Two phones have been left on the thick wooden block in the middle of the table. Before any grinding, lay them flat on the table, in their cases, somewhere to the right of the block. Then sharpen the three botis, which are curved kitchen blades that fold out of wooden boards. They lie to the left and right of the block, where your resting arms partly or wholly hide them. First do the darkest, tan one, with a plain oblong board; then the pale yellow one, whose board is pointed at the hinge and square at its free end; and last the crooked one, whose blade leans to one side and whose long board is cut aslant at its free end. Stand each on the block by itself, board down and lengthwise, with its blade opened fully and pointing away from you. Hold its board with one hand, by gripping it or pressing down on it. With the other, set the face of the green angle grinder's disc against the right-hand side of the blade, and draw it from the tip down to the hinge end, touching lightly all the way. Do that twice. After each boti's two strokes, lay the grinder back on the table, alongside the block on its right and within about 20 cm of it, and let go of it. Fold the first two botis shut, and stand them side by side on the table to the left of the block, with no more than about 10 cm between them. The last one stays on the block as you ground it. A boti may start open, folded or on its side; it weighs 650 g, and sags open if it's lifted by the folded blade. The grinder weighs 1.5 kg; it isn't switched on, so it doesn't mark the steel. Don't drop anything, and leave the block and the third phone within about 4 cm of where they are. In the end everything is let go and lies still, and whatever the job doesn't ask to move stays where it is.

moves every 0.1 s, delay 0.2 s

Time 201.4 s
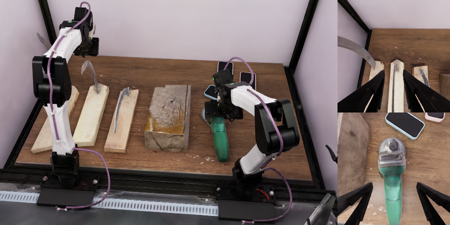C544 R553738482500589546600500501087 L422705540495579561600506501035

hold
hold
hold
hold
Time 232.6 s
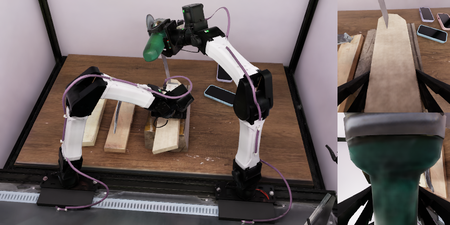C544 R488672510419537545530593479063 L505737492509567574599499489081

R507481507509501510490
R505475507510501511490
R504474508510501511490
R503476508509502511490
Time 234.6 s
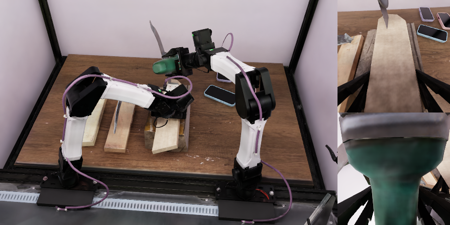C544 R499701512420547537518578440063 L505737492509567574599500488081

R510445496522496501490
R497428494530493500490
R490429494529492501490
R486417495533490502490
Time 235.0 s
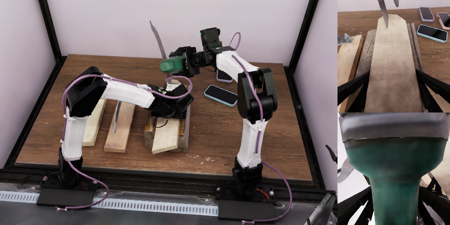C544 R506700514421548538518578440063 L505737492509567574599500488081

R488423496530492503490
R487417495532490502490
R489427494528492502490
R490423490528489501490
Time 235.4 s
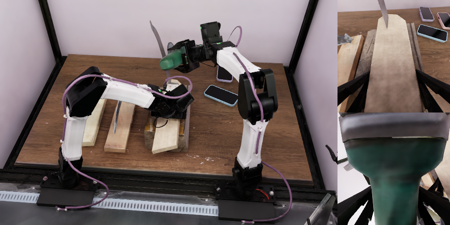C544 R504692514420544540523584451063 L505737492509567574599500488081

R491419488529485501490
R492430488525487501490
R492432488524485501490
R493441491521484500490
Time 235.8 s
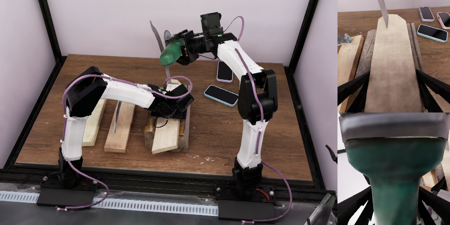C544 R503680512417541538527589464063 L505737492509567574599500488081

R495452492517484499490
R496460495515485499490
R497473497512488499490
R497483497508491499490
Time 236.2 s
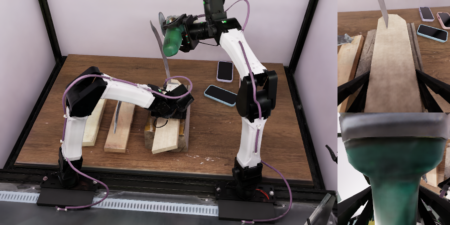C544 R501664509412535532530593481063 L505737492509567574599500488081

R496490498506493500490
R496492500506494500490
R496491501507495501490
R496488502508495502490
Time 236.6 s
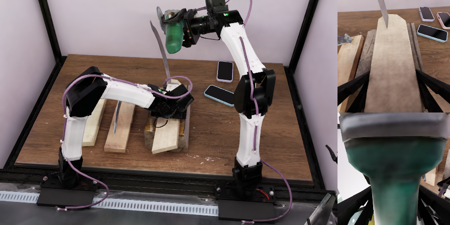C544 R502661508411536528533593485063 L505737492509567574599500488081

R496485502509496503490
R496483501509496503490
R496484501509496503490
R496485501508497503490
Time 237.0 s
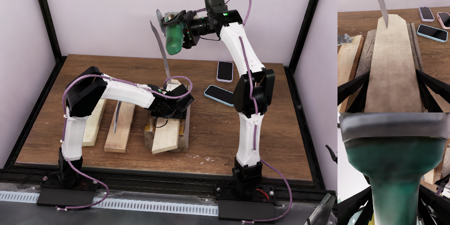C544 R502662508411537527534593484063 L505737492509567574599500488081

R497489501507498502490
R498493503505499502490
R498494504505500501490
R499494505504500501490
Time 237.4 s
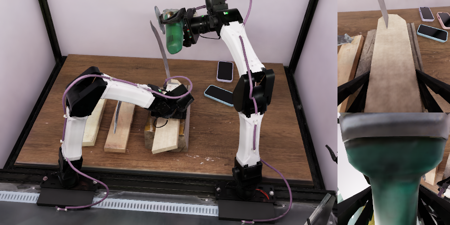C544 R501660507410535525533594489063 L505737492509567574599500488081

R499494505504500501490
R499494505504500501490
R499495504504500501490
R499495504504500501490
R499495504504500501490
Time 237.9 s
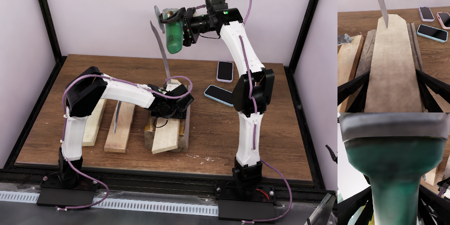C544 R501660507410535525533594489063 L505737492509567574599500488081

R499495504504500501490
R499495504504500501490
R499494503504501502490
R499494503504501502490
R499494503504501502490
R497493504505502502490
R494492504505504502490
R488488505506509503490
R481484506508514504490
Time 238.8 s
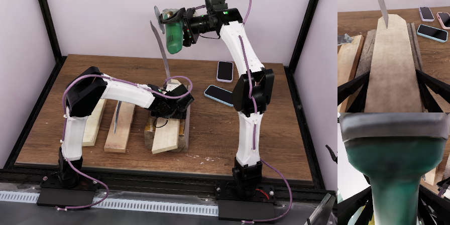C544 R501660508410535525533594489063 L505737492509567574599500488081

R479481506509517504490
R479473504510519506490
R484465505513517507490
R490460507516516507490
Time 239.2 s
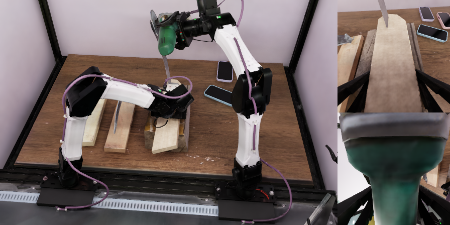C544 R494664508412537528534593483063 L505737492509567574599500488081

R492460508517513507490
R491462509517511507490
R491466509517510507490
R489468509516509507490
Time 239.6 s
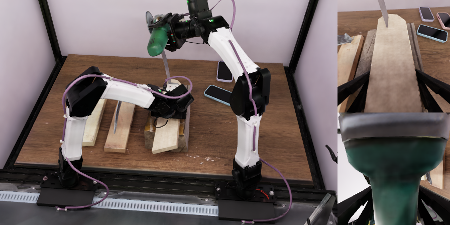C544 R489664508414538534532592480063 L505737492509567574599500488081

R491471509516508507490
R493474509516507507490
R498480510515506508490
R501486510513505508490
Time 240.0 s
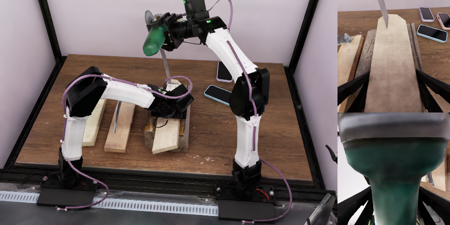C544 R488664509415538537532592479063 L505737492509567574599500488081

R504493511511505507490
R507499512509505507490
R508506512506504507490
R510511512503505506490
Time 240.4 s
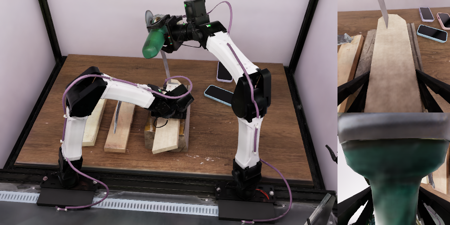C544 R488666509414534538529594482063 L505737492509567574599500488081

R511512511501505506490
R510508509501505506490
R509501508502504507490
R508497507502504508490
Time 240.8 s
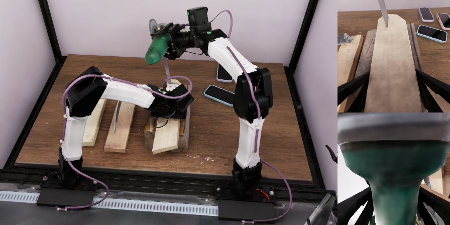C544 R491676511414536537529593476063 L505737492509567574599499488081

R507496506502504508490
R506496506501504508490
R506498505500505507490
R506499504498505507490
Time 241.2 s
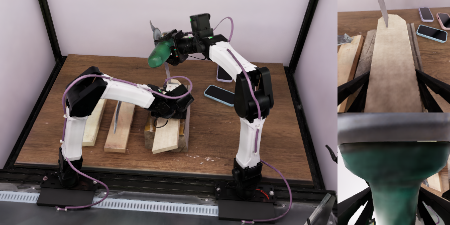C544 R493683512414537535526591467063 L505737492509567574599500488081

R505500504498506507490
R505502503497506506490
R506504502497506506490
R506504501497505506490
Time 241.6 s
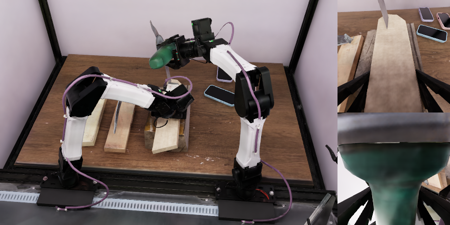C544 R495688513414539534523588458063 L505737492509567574599500488081

R506505501497505506490
R506506500496505505490
R505504500497504505490
R504502500499504505490
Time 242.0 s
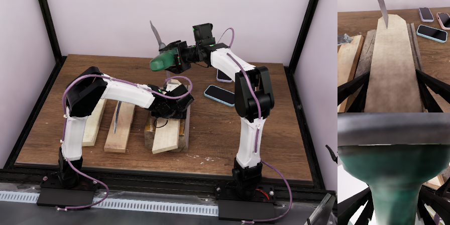C544 R497694513415541533520584449063 L505737492509567574599500488081

R505498500500503505490
R506496500501503504490
R514492498501502504490
R521488497502501503490
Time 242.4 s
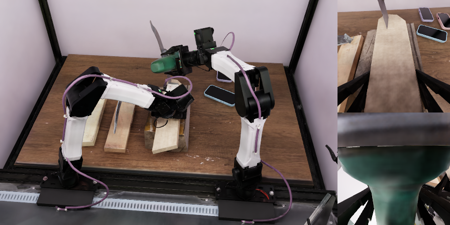C544 R498699512415542532518580443063 L505737492509567574599500488081

R533485494501501503490
R542483490501500501490
R542482486
R538479481503497499490
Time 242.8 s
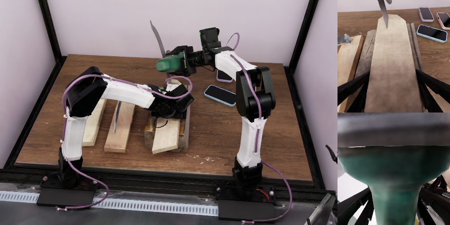C544 R504699513414541531516578440063 L505737492509567574599500488081

R530481474504494497490
R523483469505490495490
R525485464505488491490
R529486462506487489490
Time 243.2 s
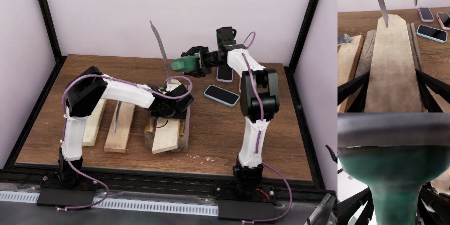C544 R518700513417546532517576437063 L505737492509567574599500488081

R525484465505488492490
R528488463504489491490
R529493459502488490490
R524495460501489491490
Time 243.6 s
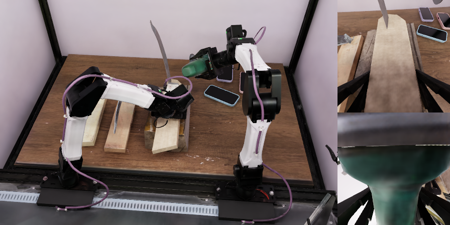C544 R527700508420554528531576442063 L505737492509567574599500488081

R527497458501489489490
R531500456501490486490
R524500459499491488490
R523502455499491486490
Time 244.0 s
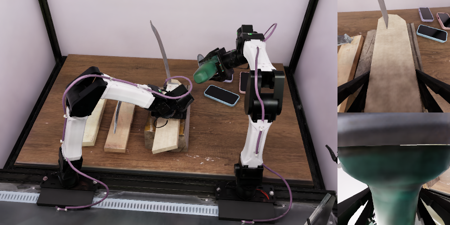C544 R536700503424560525543575450063 L505737492509567574599500488081

R521504451499490485490
R516509446501489481490
R513515442501489479490
R508526444500490477490
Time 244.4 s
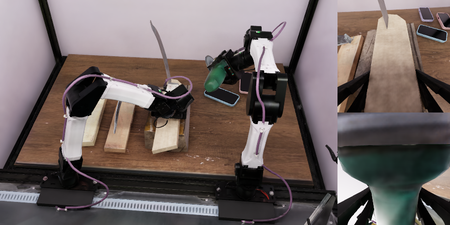C544 R545700498432569526557572460063 L505737492509567574599500488081

R505539446498490476490
R504553459496491475490
R505562471498492474490
R509567484500494472490
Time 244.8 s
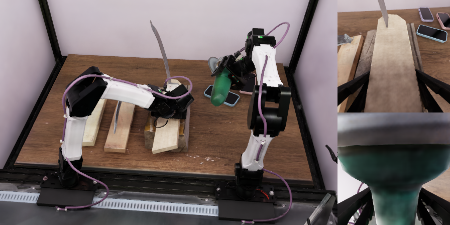C544 R547701487444578530574563475063 L505737492509567574599500488081

R513568492503495471490
R515552496502498476490
R517549500504499476490
R518549501506499474490
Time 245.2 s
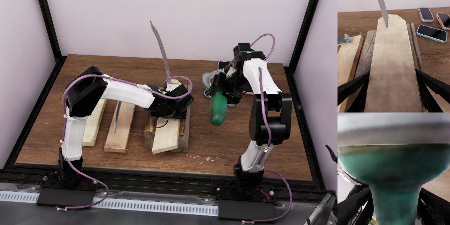C544 R546716482458586528587547487063 L505737492509567574599500488081

R517543500506500477490
R518547497504500475490
R519546497504501476490
R522544500506502475490
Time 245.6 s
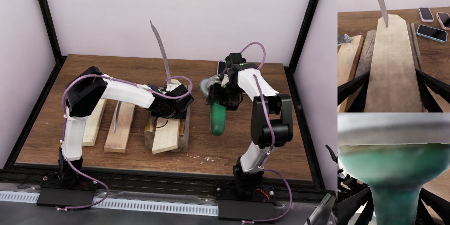C544 R546727483469589532594535495063 L505737492509567574599500488081

R523534500505504479490
R524529501504505479490
R523525502505505480490
R522525503505505480490
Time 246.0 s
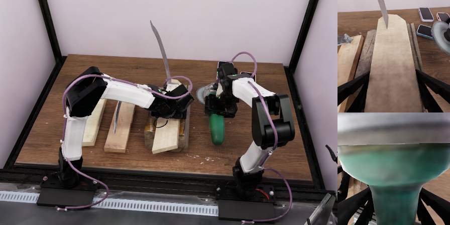C544 R546736482477591534597524502063 L505737492509567574599500488081

R523526499503505481490
R523526497502506482490
R525525497502507482490
R525525498502507482490
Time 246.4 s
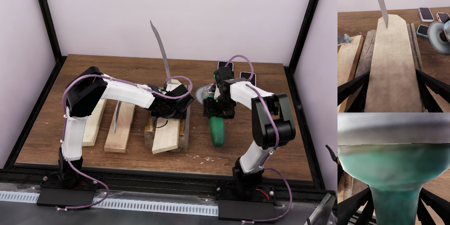C544 R546739483481590538598518506063 L505737492509567574599500488081

R526524498502508482490
R525522499502508483490
R525520498501508484490
R525518498500509484490
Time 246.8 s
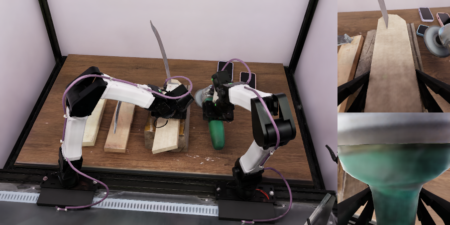C544 R546742483484590540599514508063 L505737492509567574599500488081

R525517497500509485490
R525517497500509485490
R525517497499509486490
R525517496499509486490
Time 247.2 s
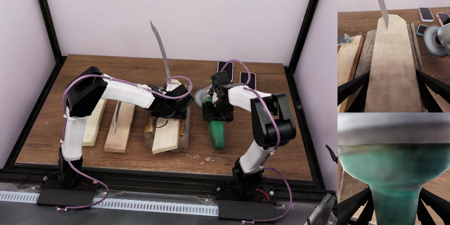C544 R546743483485590541599512509063 L505737492509567574599500488081

R525516496499509486490
R523512498499509487490
R521507502500508489490
R518501505502507491490
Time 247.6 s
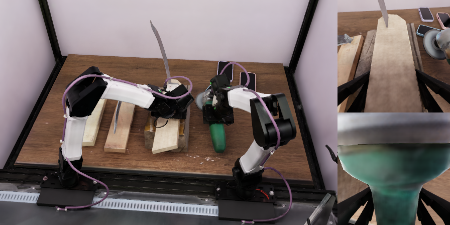C544 R547746482489591540599509508063 L505737492509567574599500488081

R515498505503505493490
R512497505503504494490
R510498504502503495490
R507498502501503496490
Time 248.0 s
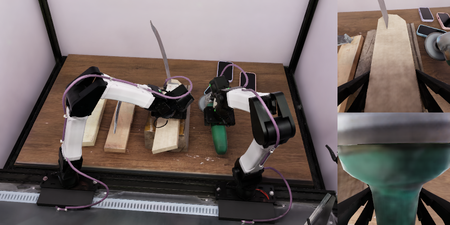C544 R550748482495592540600504504063 L505737492509567574599500488081

R505498501501502498490
R503499501
hold
hold
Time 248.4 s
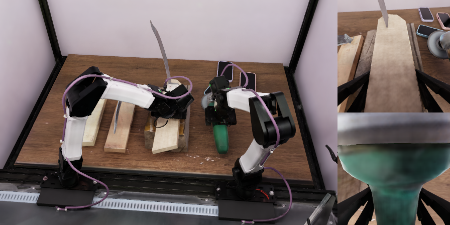C544 R551747482499591541600500502063 L505737492509567574599500488081

hold
R500501500
R500503500
R500509500
R500515500
R501521499
R501526498
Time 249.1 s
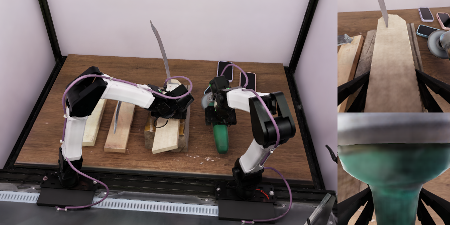C544 R551748483499591542600500502063 L505737492509567574599500488081

R501526498
R500525500
R500518502
R499513503
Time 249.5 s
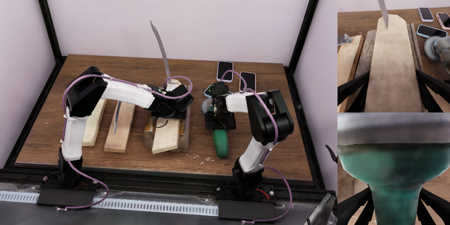C544 R552754482499591541600500502063 L505737492509567574599500488081

R499508503
R500506502
R502514489495500499526
R505523476488499497526
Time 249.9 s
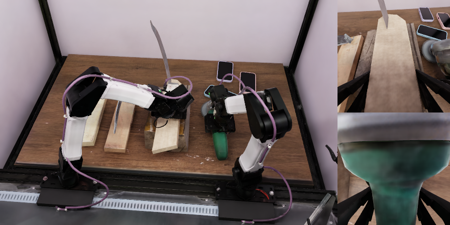C544 R552757482499591541600500502063 L505737492509567574599500488081

R507526471486499497525
R512538441471498494500
R513544433467498494500
R513545432466498494500
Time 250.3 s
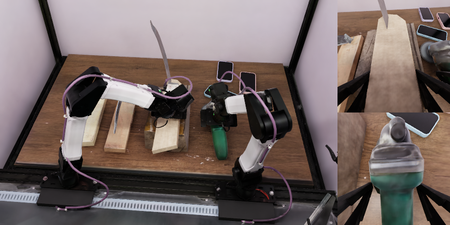C544 R551753489498585552600501501087 L505737492509567574599500488081

R512543435468498494500
R511541437469498495500
R511541438469498495500
R511540439470498495500
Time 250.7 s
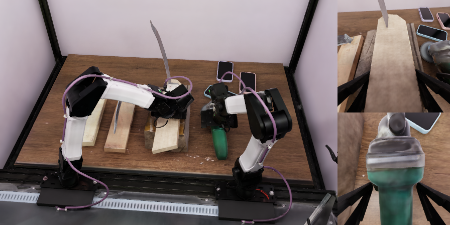C544 R551754487499587549600500501087 L505737492509567574599500488081

R514542426464498494500
R513539429466498494500
R513533436469498494500
R511524447475499495500
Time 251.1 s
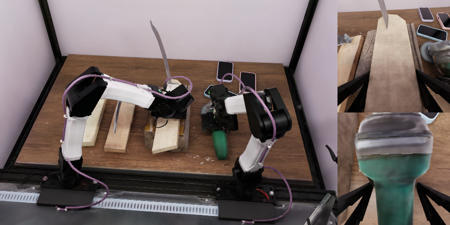C544 R552757483500591542600499501087 L505737492509567574599500488081

R509507455479499496500
R508492460480499496500
R506478470484499497500
R503465483490499498500
